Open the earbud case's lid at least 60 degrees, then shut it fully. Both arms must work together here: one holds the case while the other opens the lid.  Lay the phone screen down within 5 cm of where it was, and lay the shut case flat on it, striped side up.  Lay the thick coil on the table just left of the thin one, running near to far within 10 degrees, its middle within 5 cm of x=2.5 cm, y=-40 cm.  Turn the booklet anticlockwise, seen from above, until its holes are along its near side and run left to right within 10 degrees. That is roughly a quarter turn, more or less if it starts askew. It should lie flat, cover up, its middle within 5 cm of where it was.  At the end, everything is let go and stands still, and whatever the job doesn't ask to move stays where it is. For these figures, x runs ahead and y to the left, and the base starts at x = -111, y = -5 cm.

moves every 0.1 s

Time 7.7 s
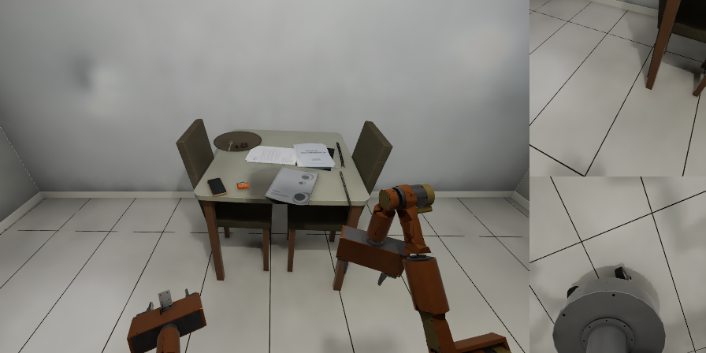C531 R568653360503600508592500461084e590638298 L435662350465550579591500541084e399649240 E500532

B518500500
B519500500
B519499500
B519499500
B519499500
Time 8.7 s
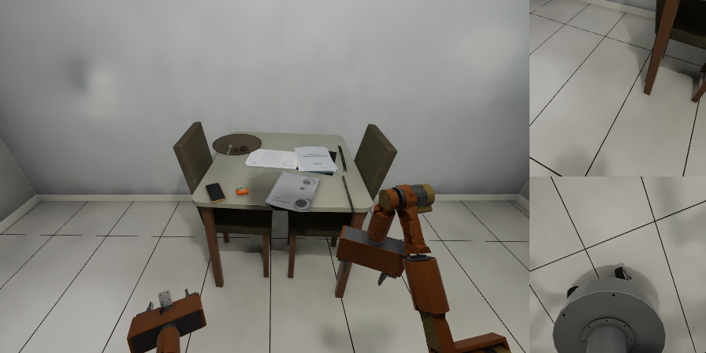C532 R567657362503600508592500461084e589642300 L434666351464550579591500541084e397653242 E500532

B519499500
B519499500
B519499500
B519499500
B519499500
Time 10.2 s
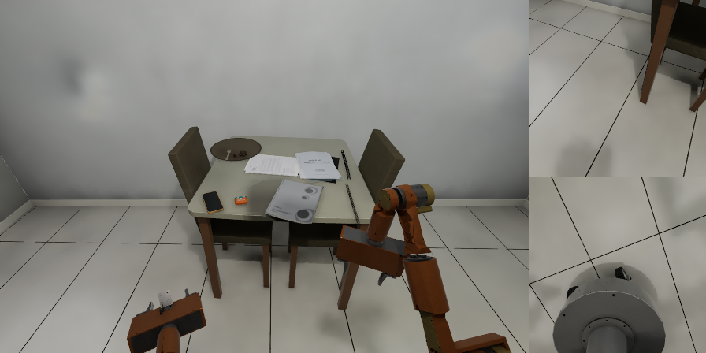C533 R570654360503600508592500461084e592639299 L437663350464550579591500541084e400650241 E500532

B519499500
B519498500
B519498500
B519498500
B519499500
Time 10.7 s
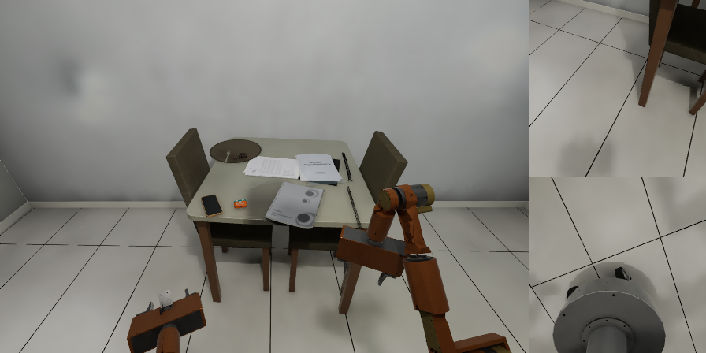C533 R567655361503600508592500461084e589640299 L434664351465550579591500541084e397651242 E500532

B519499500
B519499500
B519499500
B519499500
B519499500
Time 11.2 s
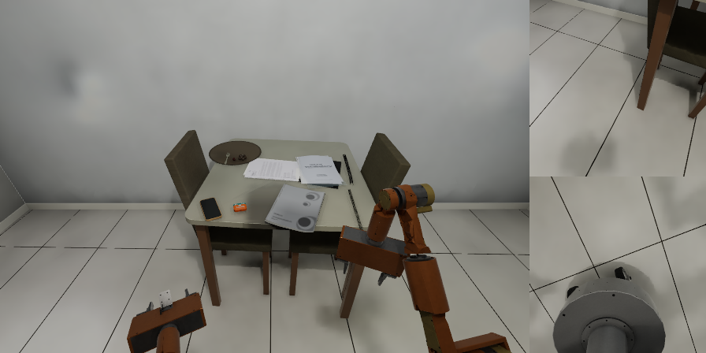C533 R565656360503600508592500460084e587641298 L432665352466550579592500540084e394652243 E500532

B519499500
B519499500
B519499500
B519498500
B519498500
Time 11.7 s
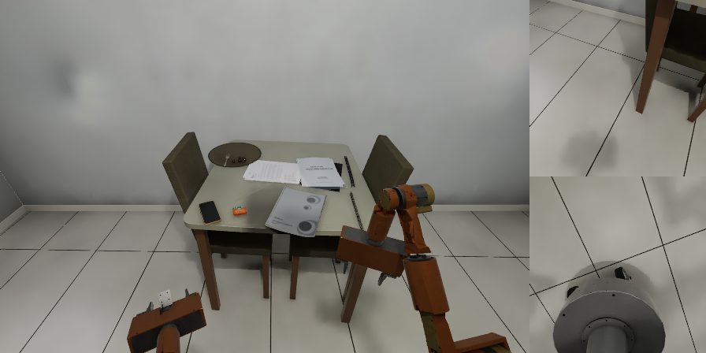C533 R567654362503600508592500461084e589639300 L434663352465550579591500541084e397650242 E500532

B519498500
B519499500
B519499500
B519499500
B519499500
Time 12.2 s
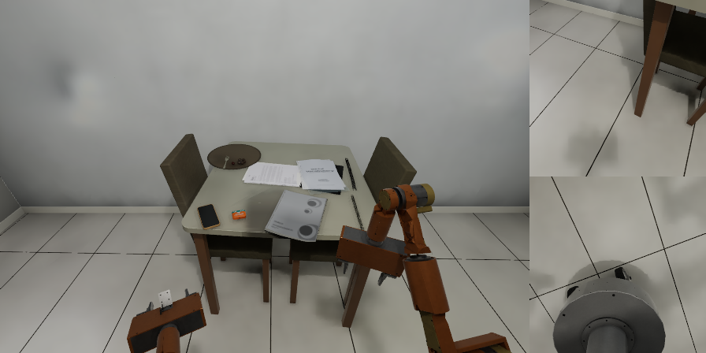C533 R567658361503600508592500460084e588643299 L434667352465550579592500540084e396654243 E500532

B519499500
B519499500
B518499500
B518499500
B518499500
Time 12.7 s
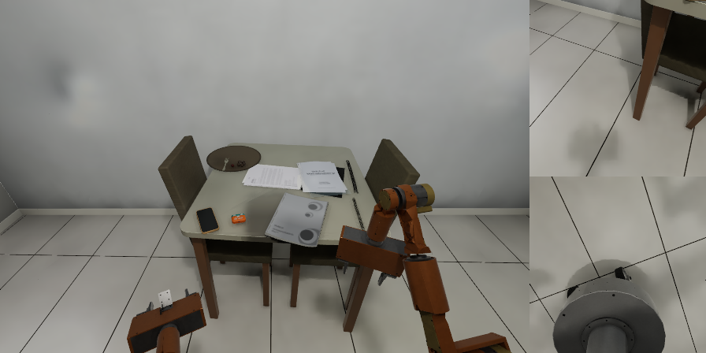C533 R568660361503600508592500461084e590645299 L435669351465550579591500541084e399656242 E500532

B519498500
B519498500
B519498500
B519499500
B519499500
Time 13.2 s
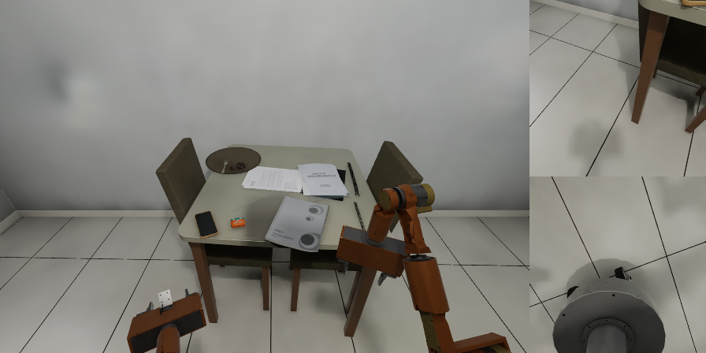C532 R567652360503600508592500460084e588637298 L434661351466550579592500540084e396648242 E500532

B519499500
B519499500
B519499500
B519499500
B519499500
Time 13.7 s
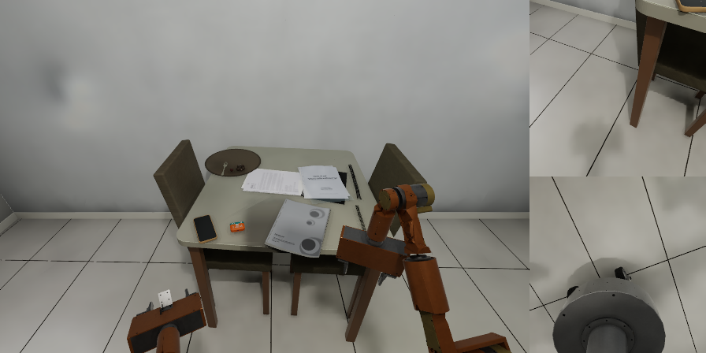C532 R566655359503600508592500461084e587640297 L433664349465550579591500540084e395651240 E500532

B519499500
B519498500
B519498500
B519498500
B519499500
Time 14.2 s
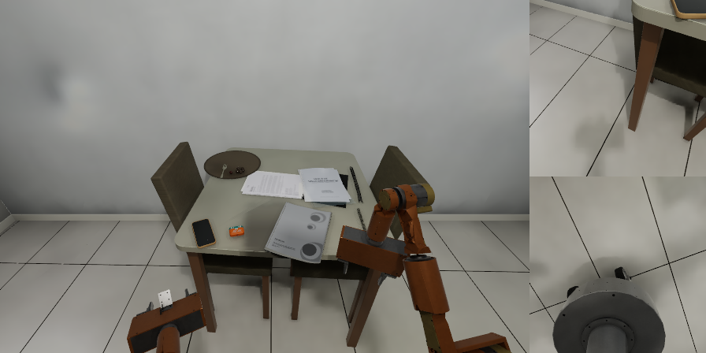C533 R566657362503600508592500461084e587642301 L433666352465550579591500541084e396653243 E500532

B519499500
B519499500
B519499500
B519499500
B519499500
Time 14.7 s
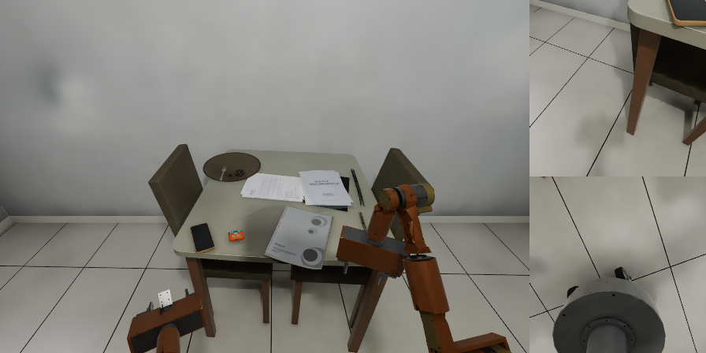C532 R568654361503600508592500461084e590640300 L435663351465550579591500541084e398651242 E500532

B519499500
B519499500
B519499500
B519498500
B519498500
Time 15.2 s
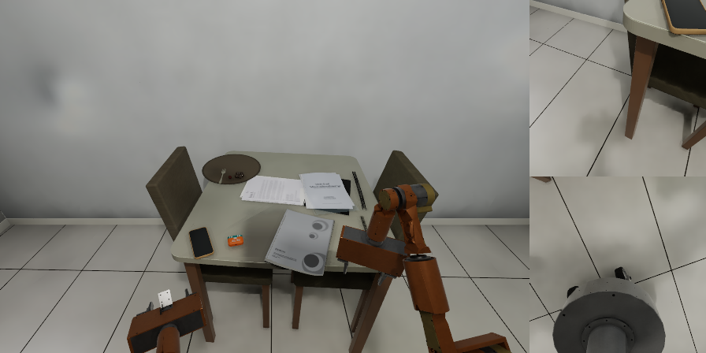C532 R571655364503600508592500462084e593640303 L438664352464550578591500542084e402651243 E500532

B519498500
B519499500
B519499500
B519499500
B519499500
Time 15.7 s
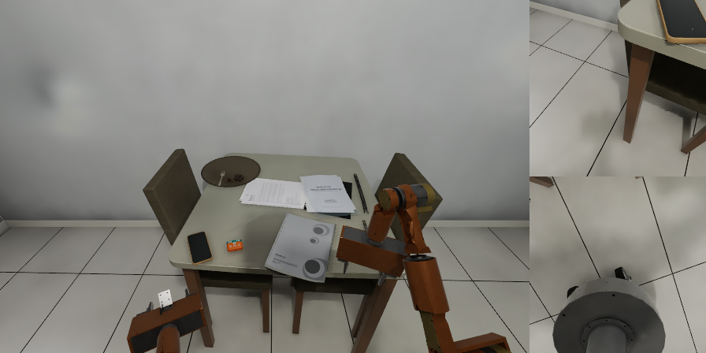C533 R560656357503600508591500459084e580641295 L427665351467550580592500539084e387652242 E500532

B519499500
B519499500
B519499500
B519499500
B519499500
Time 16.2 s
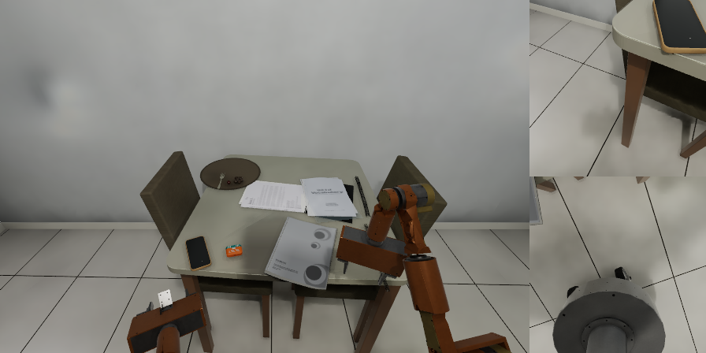C533 R566655362503600508592500461084e588640301 L433664352464550579591500541084e397651242 E500532

B519498500
B519498500
B519498500
B519499500
B519499500
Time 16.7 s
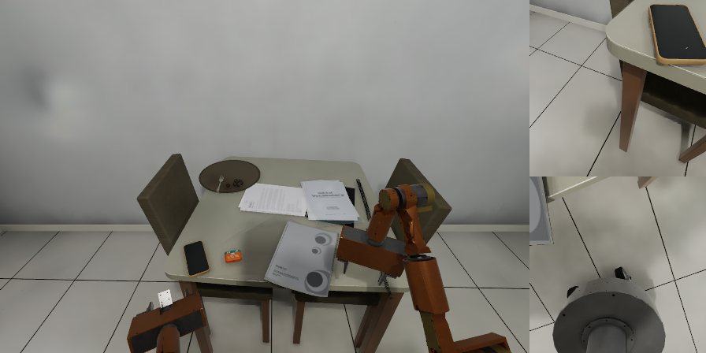C532 R566656361503600508592500460084e587641300 L433665352465550579591500540084e395652243 E500532

B519499500
B519499500
B519499500
B519499500
B519499500
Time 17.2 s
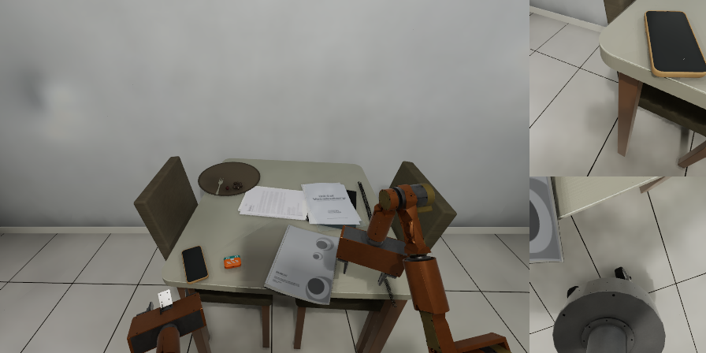C533 R566661362503600508592500461084e588646301 L433670353465550579591500541084e396657244 E500532

B519499500
B519498500
B519498500
B519498500
B519499500
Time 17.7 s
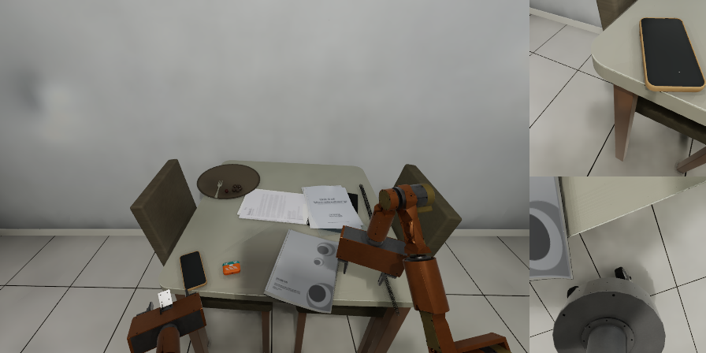C532 R566655361503600508592500461084e588640300 L433664352465550579591500541084e396651243 E500532

B519499500
B519499500
B519499500
B519499500
B519499500
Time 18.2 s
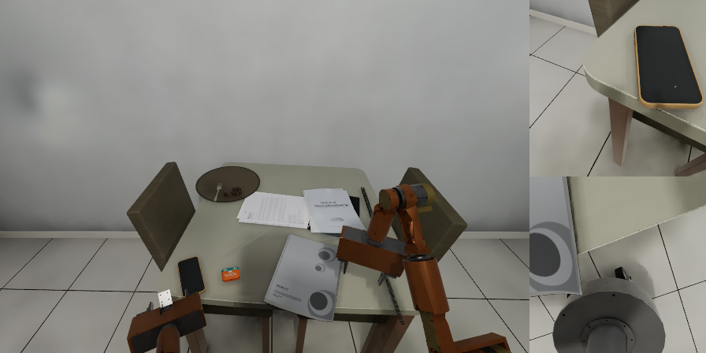C533 R565657362503600508592500461084e587642300 L432666352465550579591500541084e395653243 E500532

B519499500
B519499500
B519499500
B519498500
B519498500
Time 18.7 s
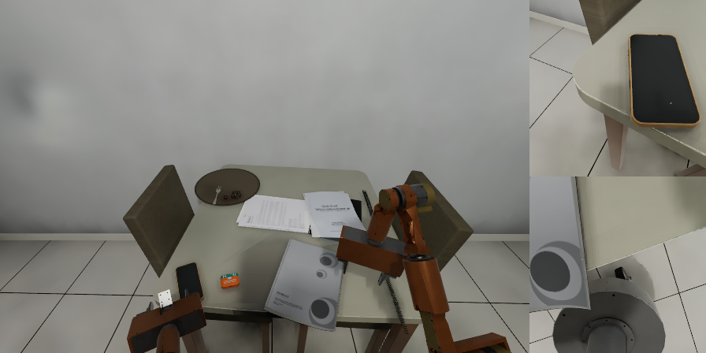C532 R566654363503600508592500461084e588639302 L433663353464550579591500541084e397650244 E500532

B519498500
B519499500
B519499500
B519499500
B519499500
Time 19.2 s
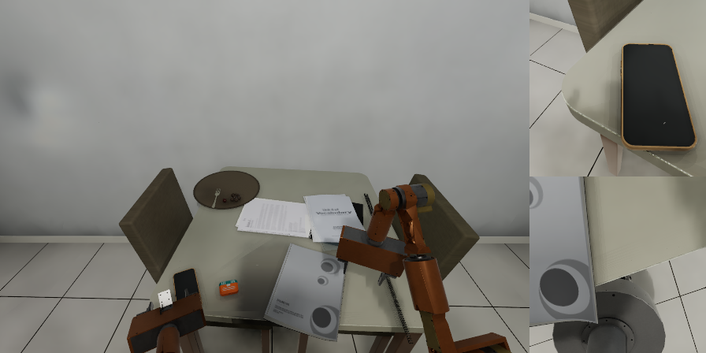C532 R564656359503600508592500461084e585641298 L431665349465550579591500541084e394652240 E500532

B519499500
B519499500
B519499500
B519499500
B519499500
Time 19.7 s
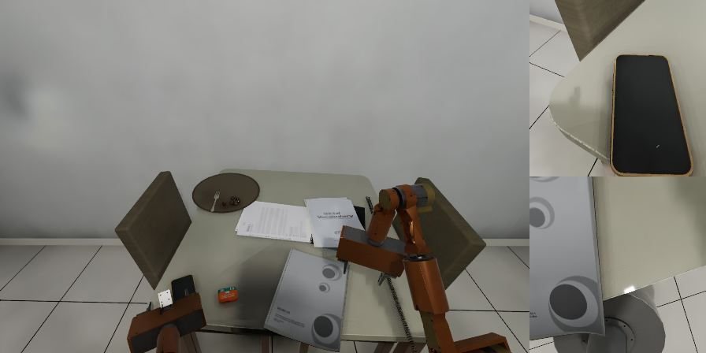C533 R568658359503600508591500459084e589643297 L435667351466550579592500539084e396654242 E500532

B514499500
B508499500
hold
hold
hold
hold
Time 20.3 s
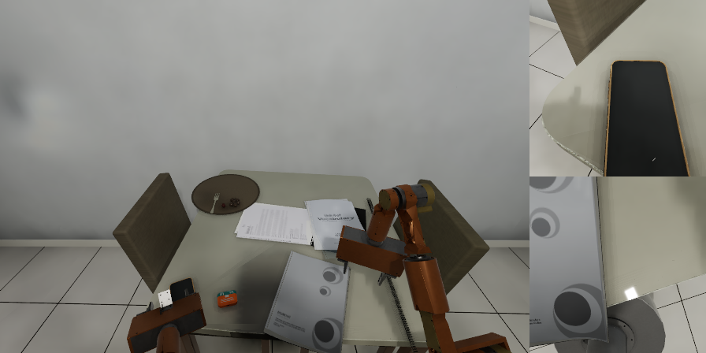C532 R562656363503600508592500460084e584641301 L429665354465550579592500540084e392652245 E500534

E500621
E500621
E500577
E500521
hold
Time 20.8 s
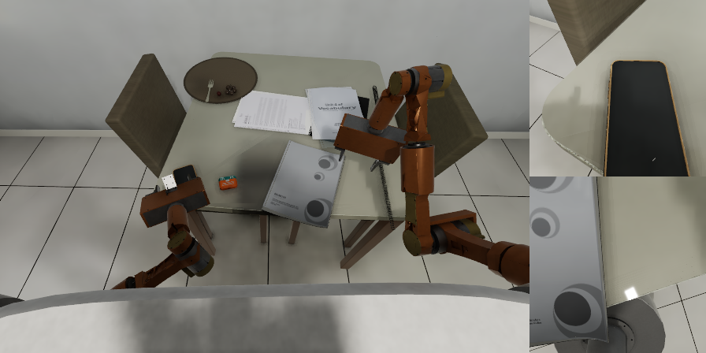C557 R562651357503600508592500461084e584636296 L429660347465550579591500541084e392647238 E500556

hold
L506512500
L511523500500501499500
L511523499e488500515
L506512499e485500521
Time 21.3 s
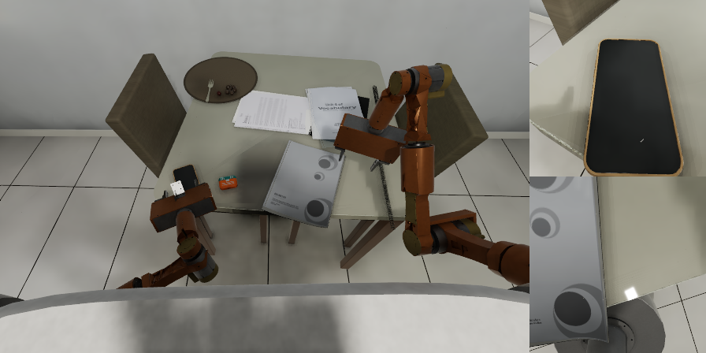C557 R562651357503600508592500461084e584636296 L433668347466551579591499541084e390647241 E500556

L505508501
L505511500500501500500
L505512499e492500512
L504510499e491499516
L503506501
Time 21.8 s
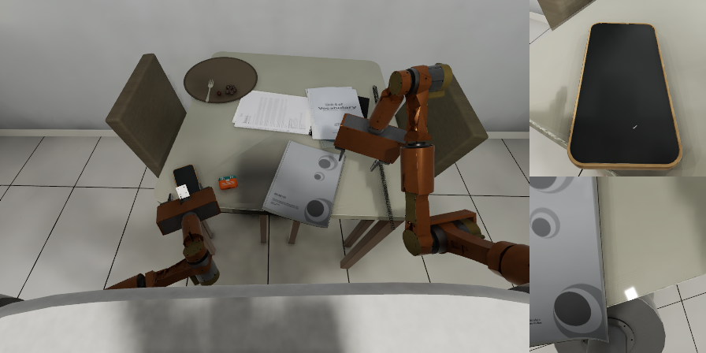C557 R562651357503600508592500461084e584636296 L435673347466550579592499540084e387647247 E500556

L503505501500501501500
L503505500
L502505499e493499512
L502504500e492499515
L502504501
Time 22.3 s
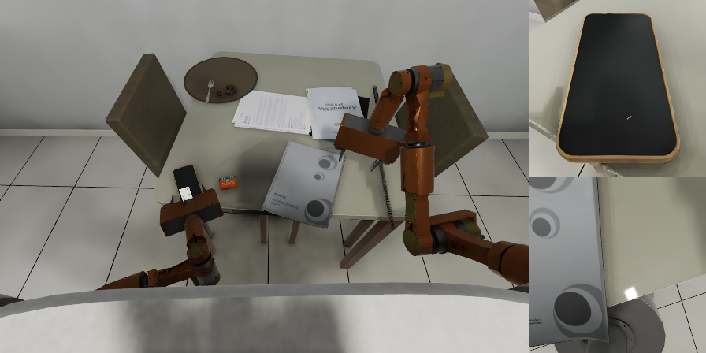C557 R562651357503600508592500461084e584636296 L436675347466550580592500539084e385647251 E500556

L501503500
hold
Le496499505
Le496499505
hold
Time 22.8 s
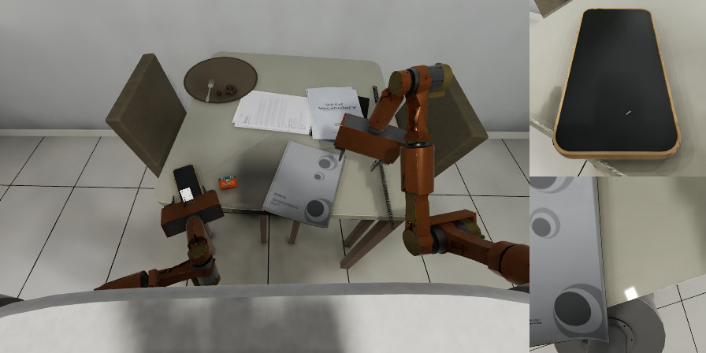C557 R562651357503600508592500461084e584636296 L436676347466550580592500539084e385647252 E500556

hold
hold
L500502501
L500504502
L500505502
L500503501e493498510
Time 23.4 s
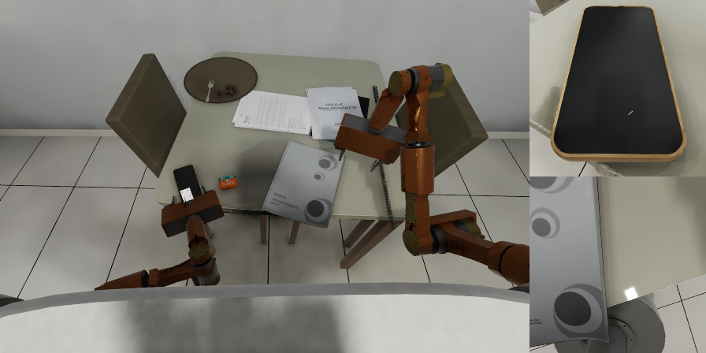C557 R562651357503600508592500461084e584636296 L436677347466550579592500539084e384647252 E500556

L499503501e492498511
L498504503
L499505502500501500500
L500504501
L499504501
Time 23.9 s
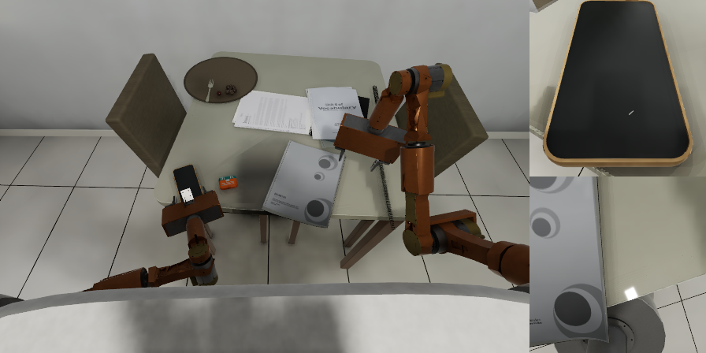C557 R562651357503600508592500461084e584636296 L435679348466550580592500539084e382646255 E500556

L499504501e495498509
L499505501e495498510
L500503502
L500504501
L500505500
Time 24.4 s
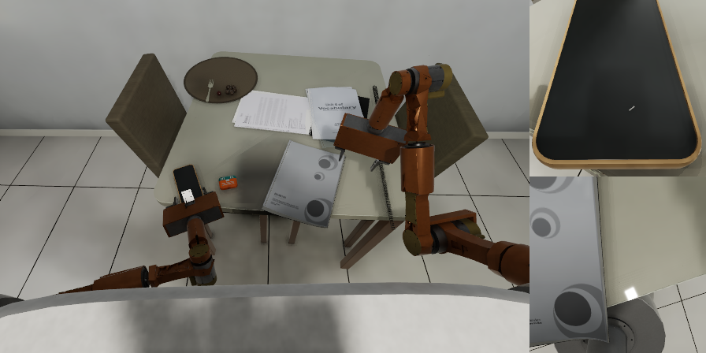C557 R562651357503600508592500461084e584636296 L435682348467550580592500539084e381646258 E500556

L500505500
L500504500
L500503499e497499507
L500503499e496498508
L500503501
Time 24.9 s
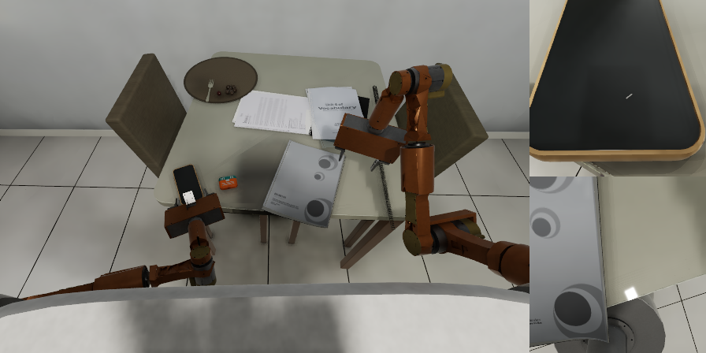C557 R562651357503600508592500461084e584636296 L436684348467550580592500538084e381646259 E500556

L500504501
L500500500
L500500500
hold
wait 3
L500500500500500500460
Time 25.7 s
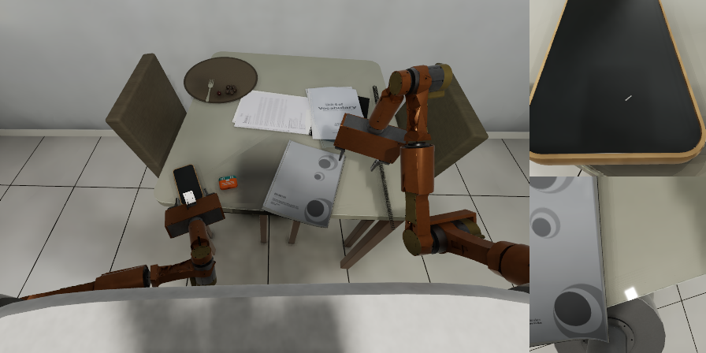C557 R562651357503600508592500461084e584636296 L436684349467550580592500538078e381646260 E500556

L500500500500500500460
L500500500500500500460
L500500500500500500460
L500500500500500500460
L499488501
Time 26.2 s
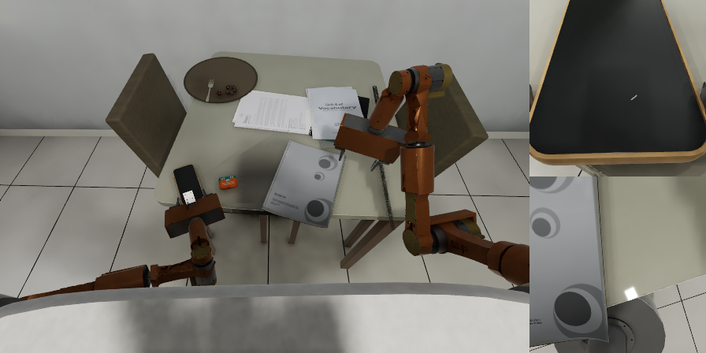C557 R562651357503600508592500461084e584636296 L436683348467550580592500538073e381645260 E500556

L499475502501500500490
L498467506506500502490
L496465511509500504490
L493462515511500505490
L493461517513500506490
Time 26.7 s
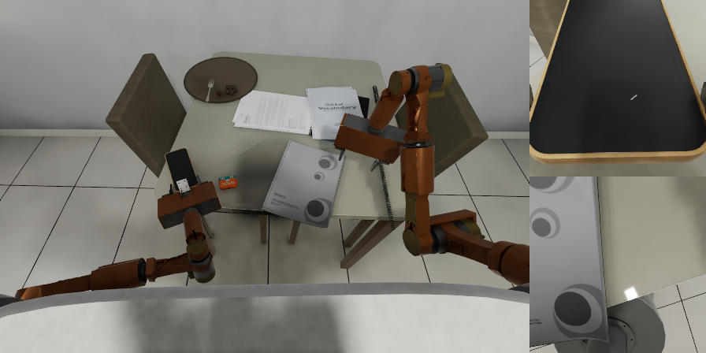C557 R562651357503600508592500461084e584636296 L433667353464538585592500539073e379645264 E500556

L493461518514500506490
L493460518514500506490
L496477510508500504490
L499494503
hold
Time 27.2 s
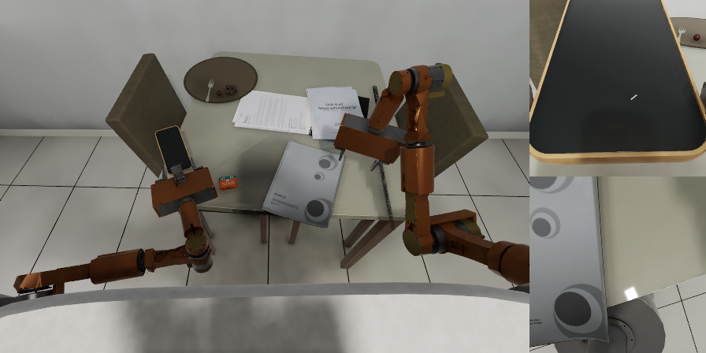C557 R562651357503600508592500461084e584636296 L431655359462522590592501539073e377643271 E500556

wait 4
L500500500492504520490
L500500500484509541490
L500499501482511545490
L500499501482511545490
L501499500483511545490
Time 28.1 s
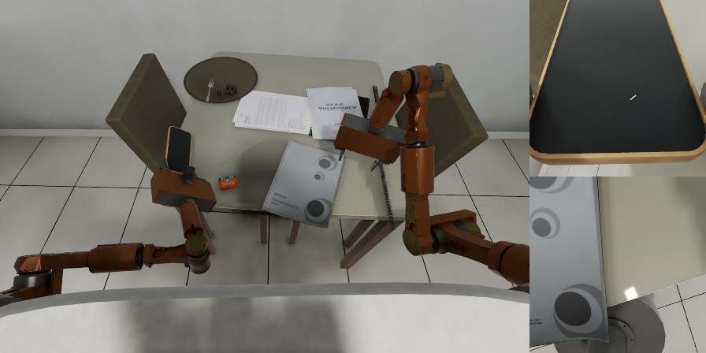C557 R562651357503600508592500461084e584636296 L430655359463522590568573510073e375640280 E500556

L500499501483510545490e498494515
L500500501482510545490e499494514
L500500500482510545490
L500499500482511546490
L500499501482511545490
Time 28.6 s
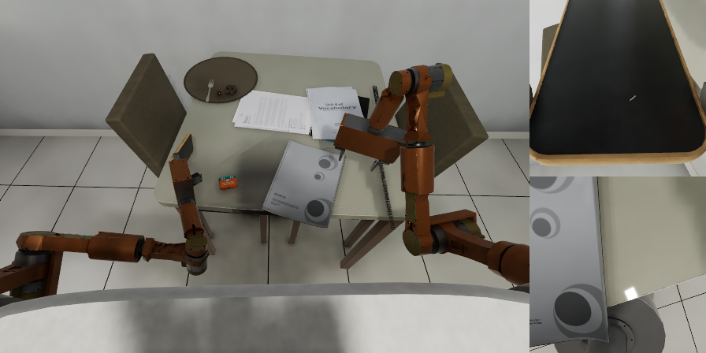C557 R562651357503600508592500461084e584636296 L430655358462523590493596473073e374635289 E500556

L500499501483511545490
L500498501483511545490
L500498502482510545490e503488521
L501499502483510545490e504488519
L501500500482511545490
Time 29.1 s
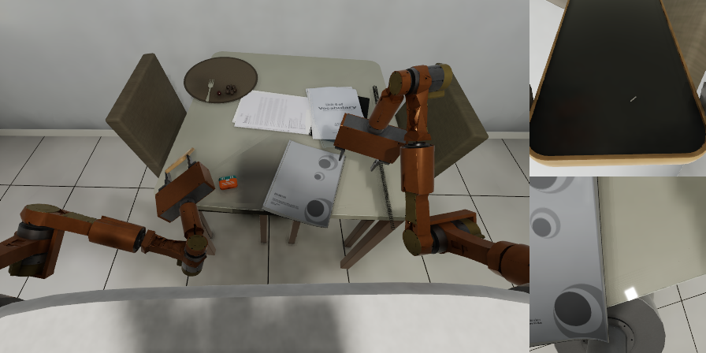C557 R562651357503600508592500461084e584636296 L430654358463523590416532457073e375628302 E500556

L500499500482511545490
L497510508491506525490
L495523513499500505490
L498525501499499500490
L503522488498500499490
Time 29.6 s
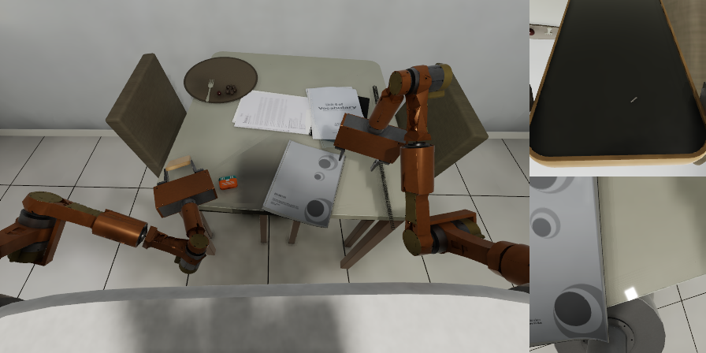C557 R562651357503600508592500461084e584636296 L429661361462523590408499461073e375625306 E500556

L506517485492500497490
L507513485486500495490
L506511486484500493490
L505513486483500493490
L505514487483500493490
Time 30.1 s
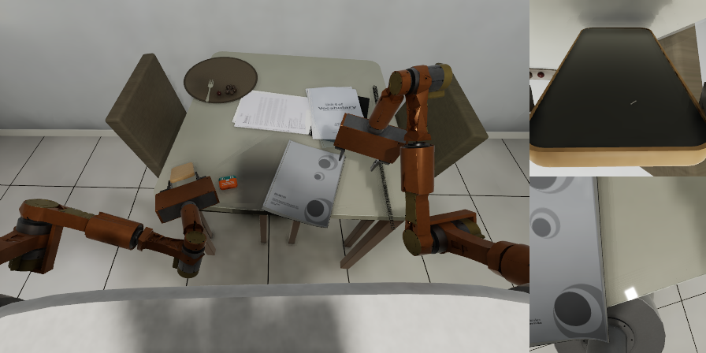C557 R562651357503600508592500461084e584636296 L431667354465547581408500461074e374627303 E500556

L504513488483500493490
L504514488482499492490
L504513490483499493490
L504514491483500493490
L503514492483500492490
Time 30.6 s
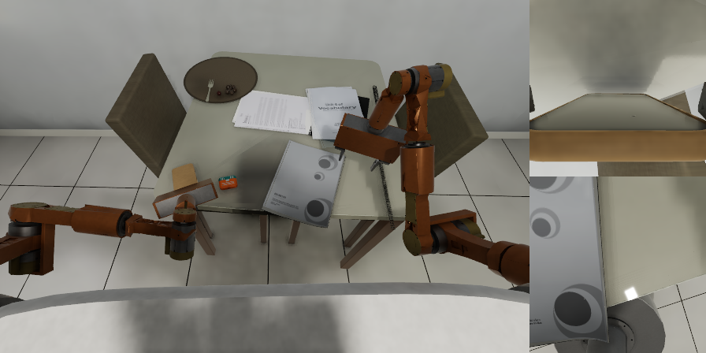C557 R562651357503600508592500461084e584636296 L433674349474575561408500461074e370627302 E500556

L503514493482500492490e491502494
L503513494483500493490e493501495
L501507497491499496490
L501507497491500496490
L502509496488500495490
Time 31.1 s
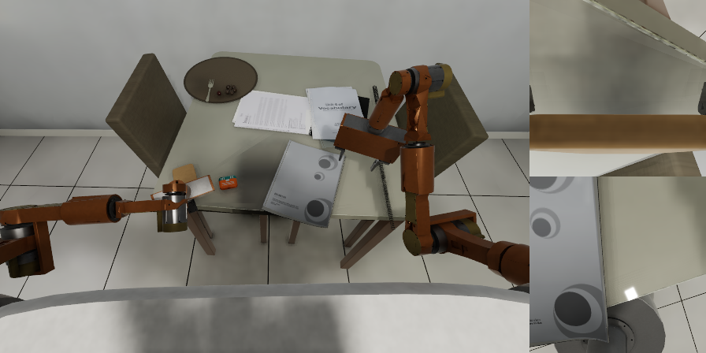C557 R562651357503600508592500461084e584636296 L435680347483590541408501461073e366627300 E500556

L502508496489500496490
L501506498490500496490
L501506498490500496490
L501505499490500496490
L501503499494500497490
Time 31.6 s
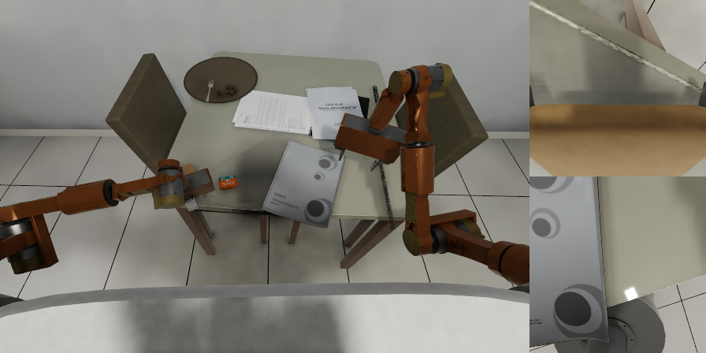C557 R562651357503600508592500461084e584636296 L435683346490597524408501460073e365626301 E500556

L501503499497500498490
L500505499497501499490
L500503500
hold
hold
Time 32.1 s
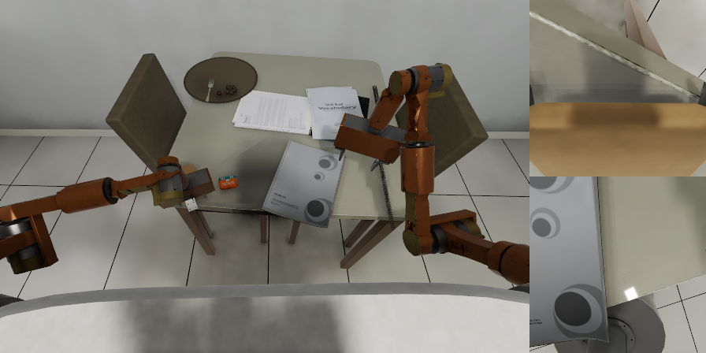C557 R562651357503600508592500461084e584636296 L435684345492597521408501461073e364626301 E500556

hold
L501500499500500500514
L501500499500500500512
L500500500500500500507
hold
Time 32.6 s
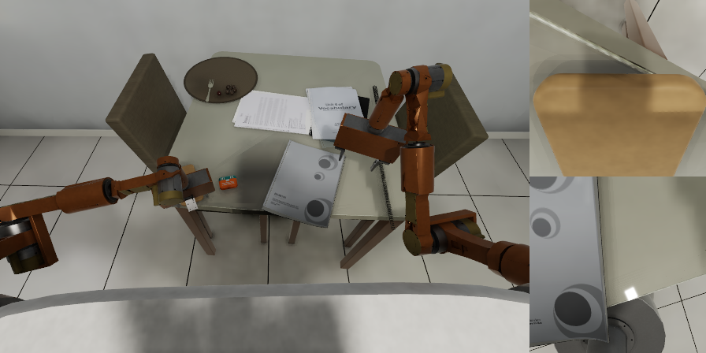C557 R562651357503600508592500461084e584636296 L436684345492597521408501461085e364626302 E500556

hold
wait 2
L503491501
L506483503501501500500
L517484507503504501486
L527487512505505502486
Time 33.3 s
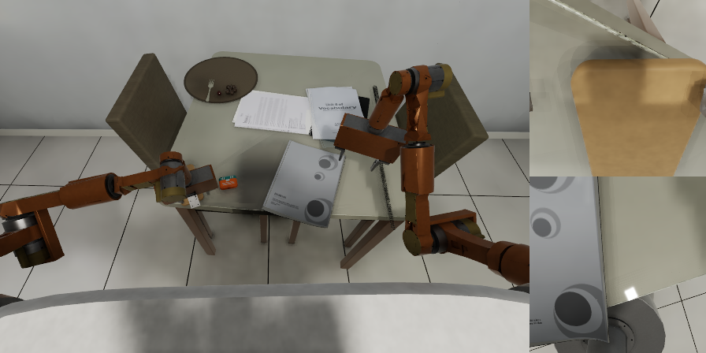C557 R562651357503600508592500461084e584636296 L440679347492597523407501464074e368625304 E500556

L520492508504503501495
L522494509504504501500
L528494512506505502500
L530494512506506501500
L527494510505505501500
